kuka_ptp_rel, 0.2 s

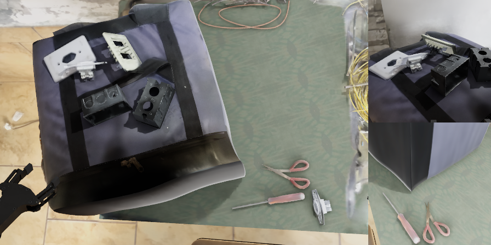R joints -9 96 -56 -102 -96 -103 105, 249 -283 275, 34 56 -76, 90 -43 9, 51. L joints 24 -78 20 101 70 105 -142, 238 418 473, 75 -31 -58, -38 -92 0, 62. Camera 156 0 1202, 25 17 -95, 4 -99 -16

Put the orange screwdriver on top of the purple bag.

R: PTP_REL {A1 2.69, A2 1.60, A3 -5.11, A4 1.45, A5 -4.41, A6 1.12, A7 -2.93}
R: GRIP(50.4)
